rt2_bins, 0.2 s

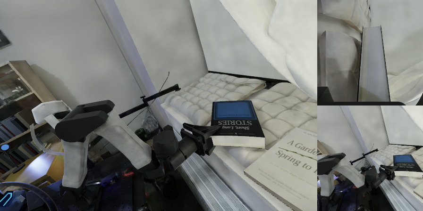R 539 -24 98, 90 42 -8, 11 -4 99, 43. Camera 400 -387 457, -1 91 -42, 90 -17 -39

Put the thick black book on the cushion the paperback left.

0 128 128 129 128 128 128 255
